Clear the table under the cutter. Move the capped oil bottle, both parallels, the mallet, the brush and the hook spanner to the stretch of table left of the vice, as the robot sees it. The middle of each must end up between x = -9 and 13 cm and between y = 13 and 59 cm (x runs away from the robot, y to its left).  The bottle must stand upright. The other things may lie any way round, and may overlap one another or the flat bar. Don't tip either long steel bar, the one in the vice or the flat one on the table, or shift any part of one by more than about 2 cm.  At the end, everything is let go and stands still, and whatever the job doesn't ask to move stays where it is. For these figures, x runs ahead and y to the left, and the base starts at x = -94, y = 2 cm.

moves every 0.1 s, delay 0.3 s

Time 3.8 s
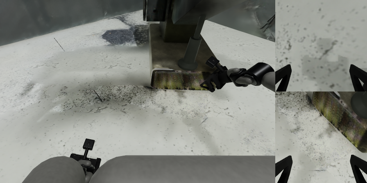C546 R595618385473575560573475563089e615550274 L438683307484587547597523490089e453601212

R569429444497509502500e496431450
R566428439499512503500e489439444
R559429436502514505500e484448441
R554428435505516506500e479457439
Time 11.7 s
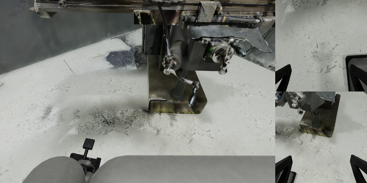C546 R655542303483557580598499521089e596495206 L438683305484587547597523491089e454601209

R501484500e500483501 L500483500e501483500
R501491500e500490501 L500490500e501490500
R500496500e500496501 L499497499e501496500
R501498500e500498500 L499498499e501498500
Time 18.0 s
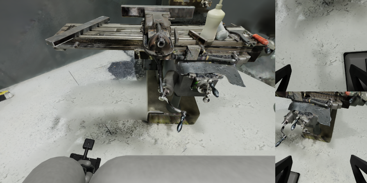C546 R655543301484557580598499521089e595496205 L438684305484587547597523490089e453602209

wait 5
B505502500
B510503499
B514504499
B517506499
B518506499
B518506499
B519506499
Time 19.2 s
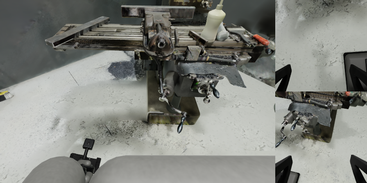C546 R655543301484557580598499521089e595496205 L438684305484587547597523490089e453602210

B519506499
B519507499
B519507499
B518507499
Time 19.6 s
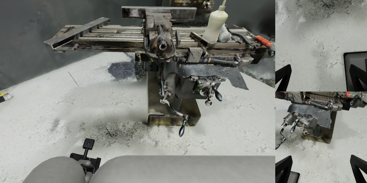C547 R655541303483557580598499521089e596494206 L438682305484587547597523491089e453600210

B518506499
B518506499
B518506499
B519506499
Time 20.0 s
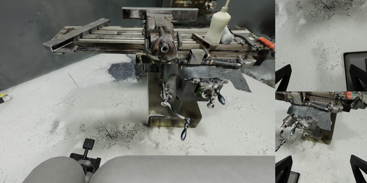C547 R657545299483557580598499521089e597498203 L439685303484587547597523490089e454604207

B519507499
B519507499
B519507499
B518506499
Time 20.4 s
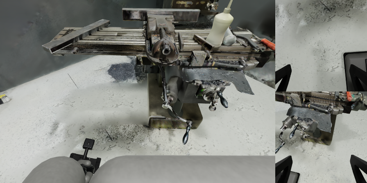C545 R655540306483557580598499521089e595493209 L438681309484587547597523491089e453599213

B518506498
B518506499
B518506499
B519507499
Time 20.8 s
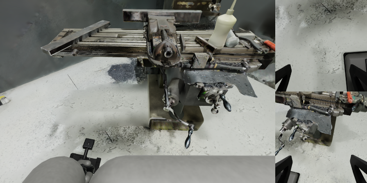C546 R652540302485557581598499519089e591494206 L435681309485587547597523489089e449600213

B519507499
B519507499
B519506499
B518506499
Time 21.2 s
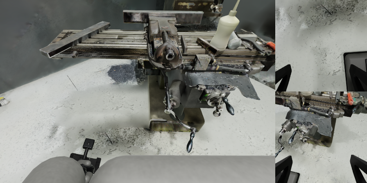C546 R653542300483557580598499521089e593495204 L436683303484587547597523491089e451601208

B518506499
B518506499
B518506499
B519506498
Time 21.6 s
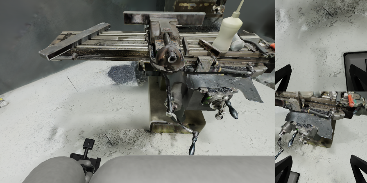C546 R657541298484557581598499520089e596494202 L440681304485587547597523489089e453600208

B519507498
B519507499
B519507499
B518506499
